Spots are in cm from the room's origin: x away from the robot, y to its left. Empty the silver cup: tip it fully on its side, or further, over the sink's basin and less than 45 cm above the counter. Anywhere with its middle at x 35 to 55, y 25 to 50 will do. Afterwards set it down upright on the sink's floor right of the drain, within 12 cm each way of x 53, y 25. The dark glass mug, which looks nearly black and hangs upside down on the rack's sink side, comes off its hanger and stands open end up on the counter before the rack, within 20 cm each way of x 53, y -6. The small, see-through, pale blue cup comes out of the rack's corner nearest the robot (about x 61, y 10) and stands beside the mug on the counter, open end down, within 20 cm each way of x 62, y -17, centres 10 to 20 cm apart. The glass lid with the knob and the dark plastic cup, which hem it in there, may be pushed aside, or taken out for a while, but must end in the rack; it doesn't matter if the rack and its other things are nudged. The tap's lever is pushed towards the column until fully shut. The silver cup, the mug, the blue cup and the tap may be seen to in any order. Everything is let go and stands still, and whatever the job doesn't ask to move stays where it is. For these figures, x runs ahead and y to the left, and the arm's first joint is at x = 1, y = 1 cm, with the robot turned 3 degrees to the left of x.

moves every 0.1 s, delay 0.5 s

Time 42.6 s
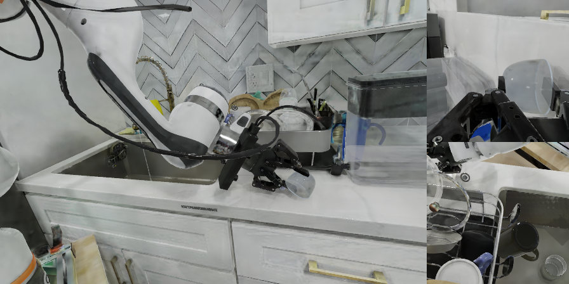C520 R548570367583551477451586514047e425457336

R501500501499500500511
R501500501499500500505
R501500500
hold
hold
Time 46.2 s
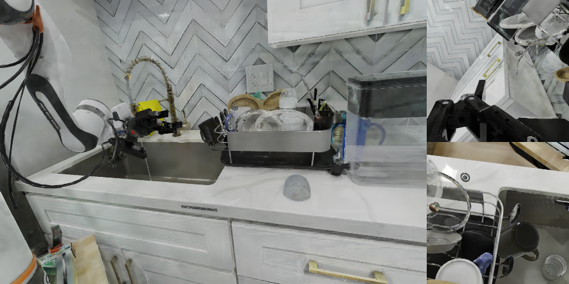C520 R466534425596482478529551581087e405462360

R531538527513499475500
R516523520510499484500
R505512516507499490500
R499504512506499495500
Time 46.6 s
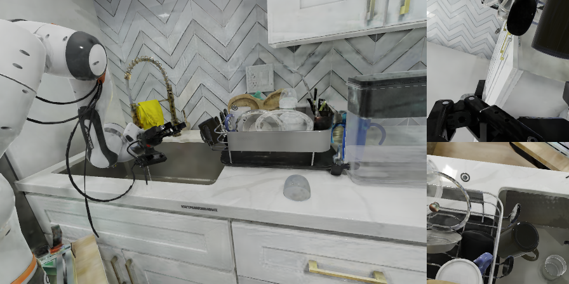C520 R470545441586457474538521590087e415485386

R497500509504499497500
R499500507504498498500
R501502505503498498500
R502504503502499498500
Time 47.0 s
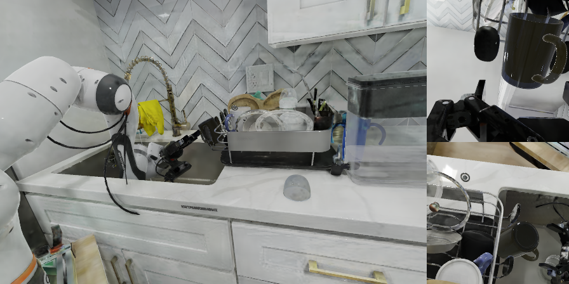C520 R479554446578444470540508591087e419503396

R502504502
R501504501
R501502501
hold
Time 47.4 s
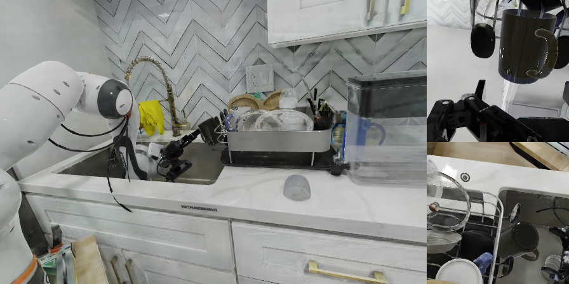C520 R478554448576443469541504591087e418506397

hold
R500498500
hold
hold
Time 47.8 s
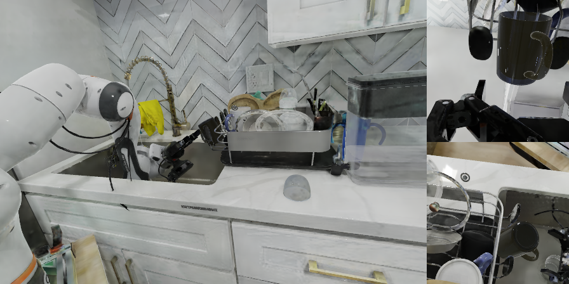C520 R478555448576443469540502592087e418507397

hold
R513501493500496501500
R526504487500493501500
R535501483499492501500
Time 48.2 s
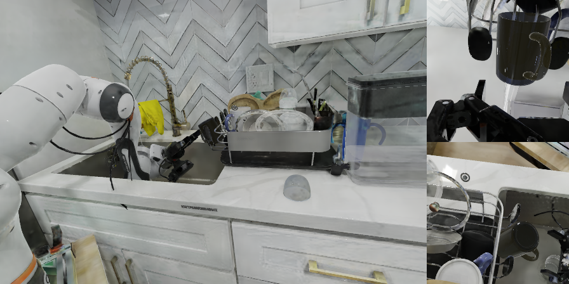C520 R478555448575442468540502592087e419508398

R540497482499492502500
R536490484499494503491
R530484488499495504491
R518486493499496504495
R509490497499496504500
R504496498499496504500
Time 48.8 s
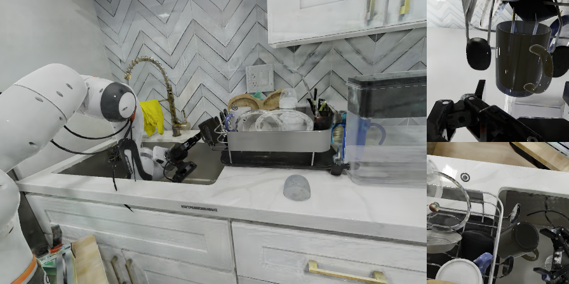C520 R485556445575441471537501593087e421507396

R502500499498496503500
R502501499498497503500
R502501499499497503500
R503499499499497502460
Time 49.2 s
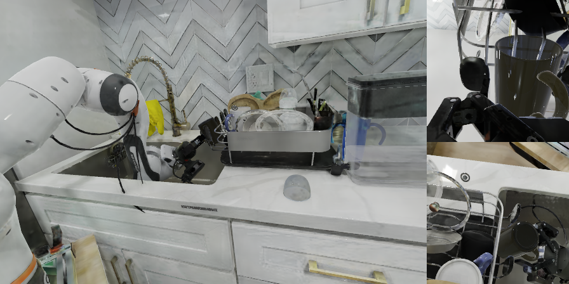C520 R492553443576441471536500593079e424503394

R502497499500498502460
R502497499500499501460
R502498499500500500460
R501499498500501500460
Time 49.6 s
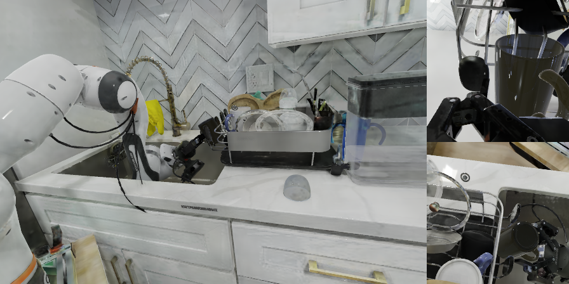C520 R492553443577442473534502594079e424501393

R501499498501501499460
R501499499
R501499499
R501499499
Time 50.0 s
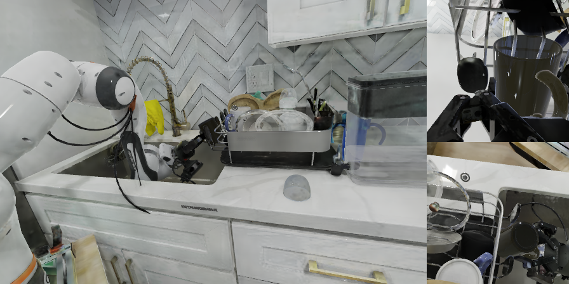C520 R492553443579443475532503595065e424499392

R501499499
R501499499
R501499499
R501499499
R501499499
R501499499
R501499499
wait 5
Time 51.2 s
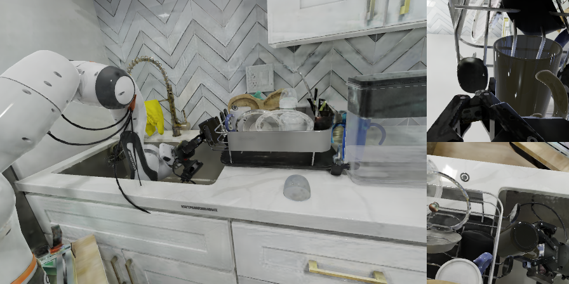C520 R492553443579444475532503595065e424499392

hold
hold
hold
hold
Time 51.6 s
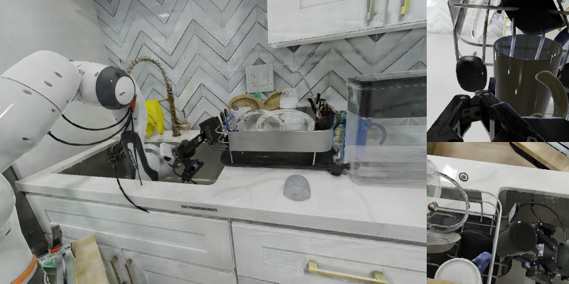C520 R493552443578443475532502595065e424499392

R495487502
R490473504
R485459506
R481447508
R477435509498500503490
R473428509496499504490
R475440497481506514490
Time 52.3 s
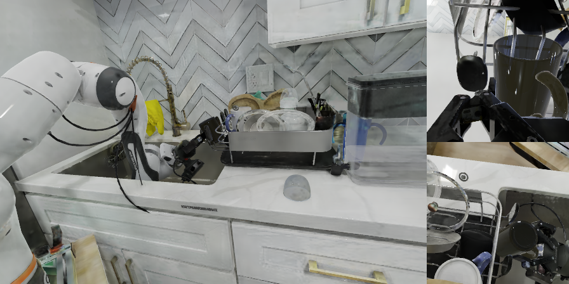C520 R492552442578443474533502594065e424499392

R479455486466512524490
R485473475454517532490
R488482468448519536490
R490487464445520538490
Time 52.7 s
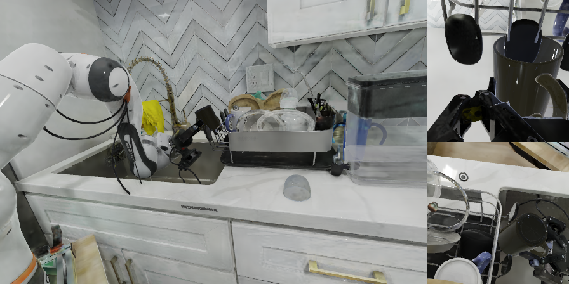C520 R489536445576441471535499594065e420491389

R490489462444520539490
R493491461443519539490
R494493460443518538490
R500500455441514537490
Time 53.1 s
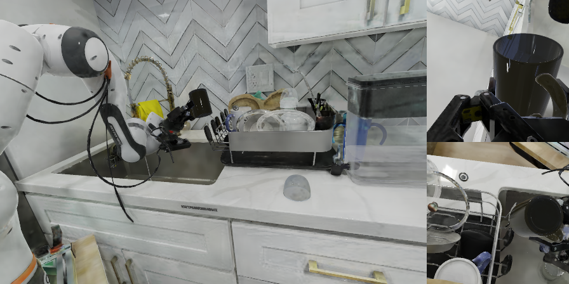C520 R486525442582450472547532582065e415478380

R505507451440510537490
R513516444438504537490
R517521439438500537490
R520524434438498537490
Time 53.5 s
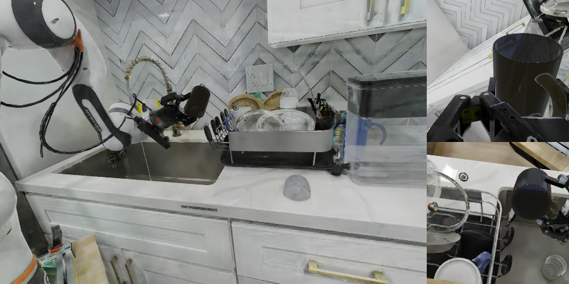C520 R486522430591470471538587531065e408463365

R520525432439497537490
R519527434440496537490
R518528437441495536490
R521541445446494532490
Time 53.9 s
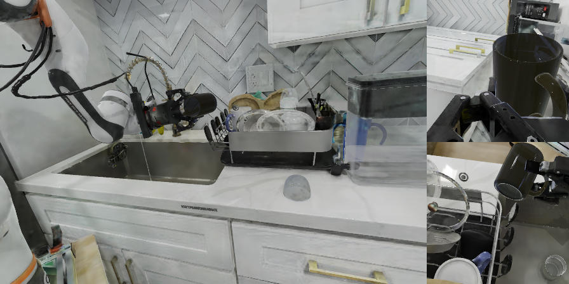C520 R490525418595486471508597478065e404456352

R524554452452493528490
R526566467463492521490
R527574479471491516490
R521570492480492511490
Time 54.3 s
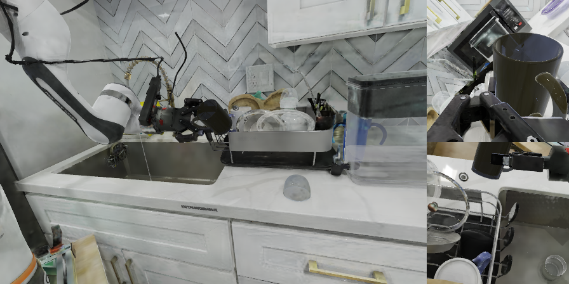C520 R501534398596505471475564428065e399451337

R514564501487493508490
R508550509492494505490
R504538514497494503490
R502523514499495501490
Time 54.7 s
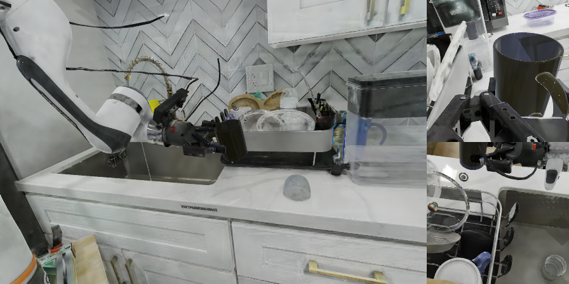C520 R511550380593517467464516408065e402451335

R500512512499495500490
R500505511499495500490
R499501510500495500490
R498501509500496500490
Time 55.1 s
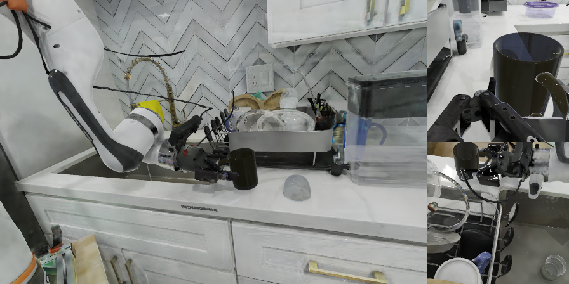C520 R514565377592519467466503406065e411454343

R497502508500496500490
R497502507500496500490
R496503506500497500490
R496503504
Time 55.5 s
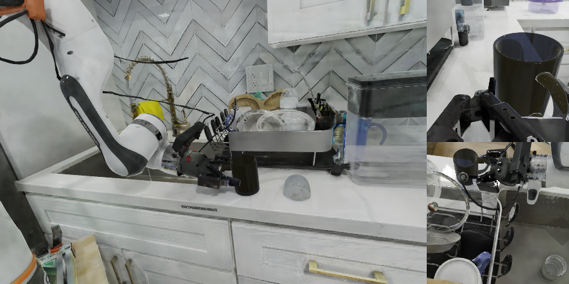C520 R515569378592520467466502406065e414456346

R495503502
R497502500
R497502499
R498502498
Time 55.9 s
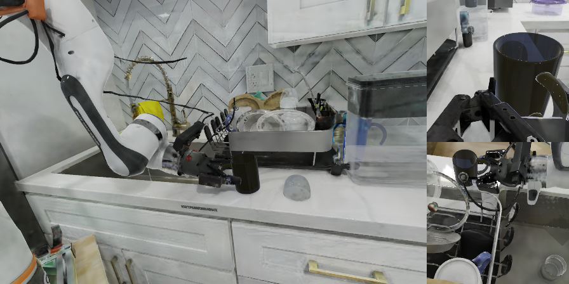C520 R516568380593519470469502405065e414456346

R498502498
R498502498
R498502498
R498502498
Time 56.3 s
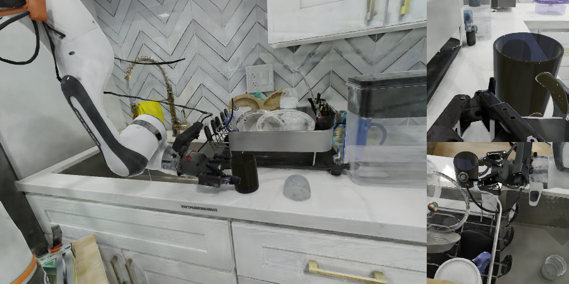C520 R515569381594519471470502405065e414456347

R498502498
R498502499
R498501499
R499501499
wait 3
R500501500500500501522
R500501500500500501522
R500501500500500501522
R501499500500501500515
R502497501500501499506
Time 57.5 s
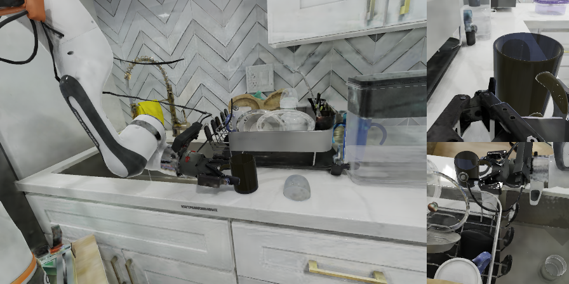C520 R515569380594519471470502405065e414456346

R503496502
R503496502
R503496502
R502497501
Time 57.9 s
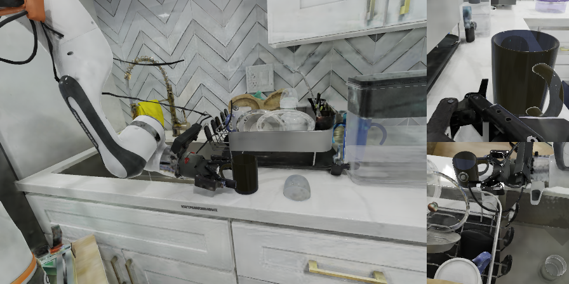C520 R514570380594520471470502405087e414456346

R501498500
hold
hold
R488495503
R476491508
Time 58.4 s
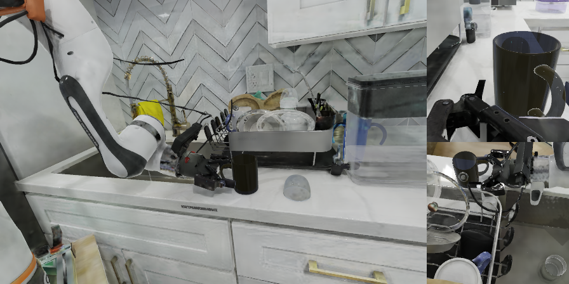C520 R514569380594520471470502405087e414456346

R463484513
R454478515
R456462511
R461449506
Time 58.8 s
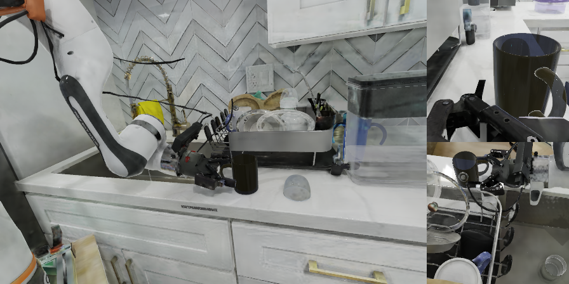C520 R514569380594519470469503405087e414456346

R471447500
R479451496
R486467493
R491483493
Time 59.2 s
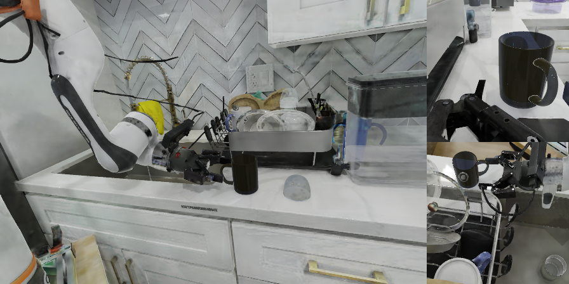C520 R505566385593520469468503405087e410455345

R494495494
R496501495
R496502497
R497501498
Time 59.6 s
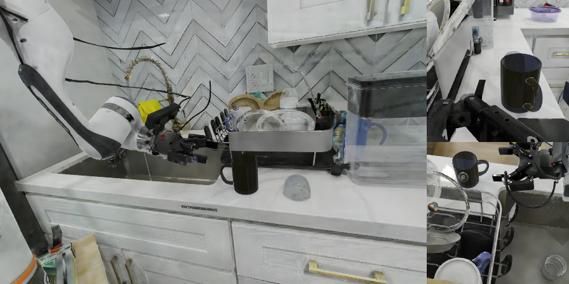C520 R497551388593519470468503405087e400451336

R497500499
R498500499
hold
hold
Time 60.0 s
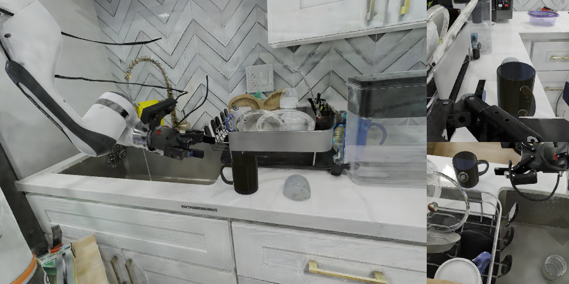C520 R496550386593518469468503405087e397451333

hold
hold
hold
hold
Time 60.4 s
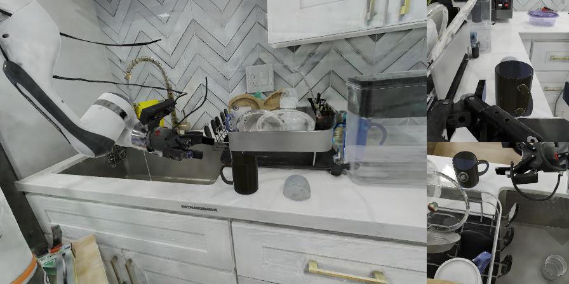C520 R496550386594518470469502405087e397450332

hold
hold
hold
hold
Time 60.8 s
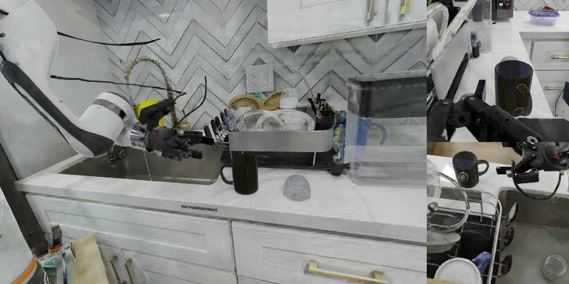C520 R495550386594519470469502405087e396450331

hold
hold
hold
hold
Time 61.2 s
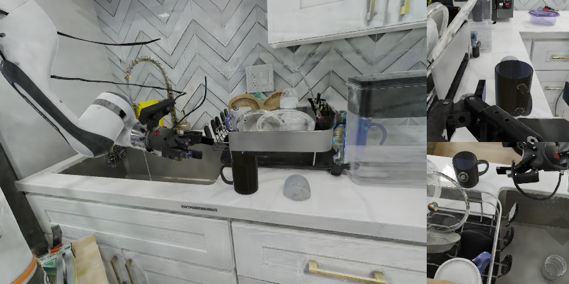C520 R495550386594519470469502405087e396450331

hold
hold
hold
hold
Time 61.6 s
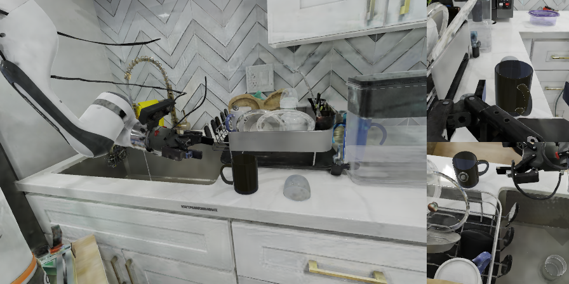C520 R495550386594519470469502405087e396450331

done
